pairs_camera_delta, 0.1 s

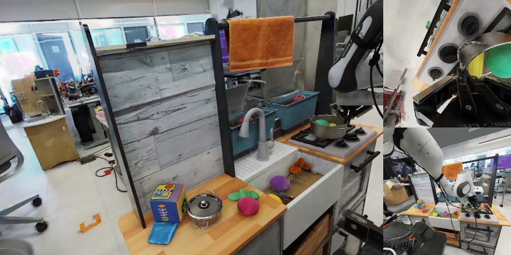R 618 -24 809, 28 75 60, -89 -3 45, 8. Camera 538, -14 -93 -33

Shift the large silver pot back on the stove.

position x=+2 y=-21 z=+15 rotation rx=-1.3 ry=-8.2 rz=-3.0 grip=-7
